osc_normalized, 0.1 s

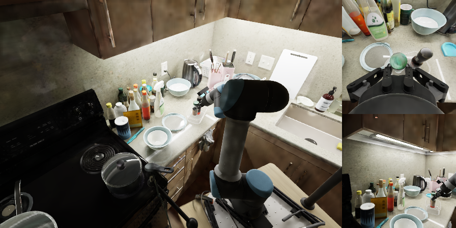R 636 -83 127, 58 22 -79, 37 -93 1, 35. Camera -192 521 920, 69 -33 -65, -43 -90 0

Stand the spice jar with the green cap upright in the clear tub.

[-0.002, 0.001, -0.034, 0.000, 0.000, 0.000, 1.00]
